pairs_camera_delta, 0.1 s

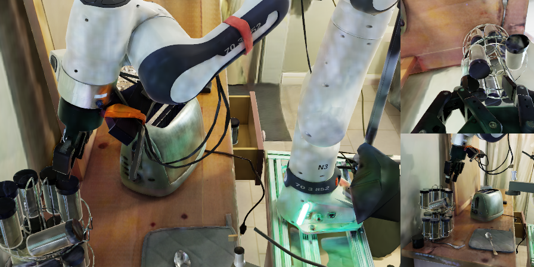R -234 56 899, -31 73 61, -18 59 -79, 59. Camera 874, 0 -80 -60

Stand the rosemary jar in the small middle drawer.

position x=-1 y=+9 z=+8 rotation rx=+0.0 ry=-0.1 rz=+0.0 grip=+1
